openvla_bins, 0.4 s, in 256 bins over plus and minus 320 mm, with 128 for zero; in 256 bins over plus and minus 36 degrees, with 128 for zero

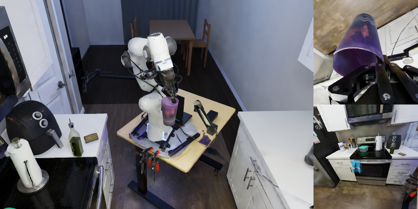R 91 -22 1221, 29 93 23, 59 -36 72, 6. Camera 1160, 0 -83 -56

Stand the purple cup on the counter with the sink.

148 121 132 128 96 105 0
